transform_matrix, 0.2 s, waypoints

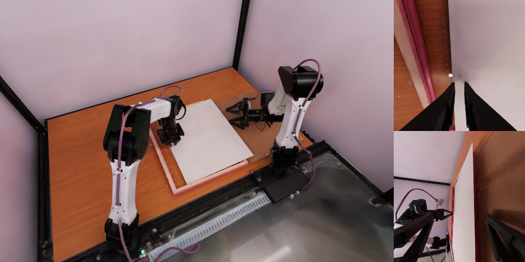R 322 -274 60, 60 76 -24, -1 -29 -96, 87. L 308 26 31, 5 -4 -100, -3 -100 3, 15. Camera -250 178 782, 59 -29 -76, -44 -90 0
right matrix: 0.799 -0.014 0.602 0.322 -0.580 -0.287 0.763 -0.274 0.162 -0.958 -0.237 0.060; gripper: 0.087
left matrix: 0.998 -0.027 0.050 0.308 -0.026 -0.999 -0.036 0.026 0.051 0.035 -0.998 0.031; gripper: 0.015

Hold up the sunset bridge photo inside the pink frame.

right matrix: 0.799 -0.015 0.602 0.322 -0.580 -0.287 0.763 -0.274 0.161 -0.958 -0.237 0.060
left matrix: 0.998 -0.028 0.051 0.308 -0.026 -0.999 -0.032 0.027 0.051 0.031 -0.998 0.018; gripper: 0.014
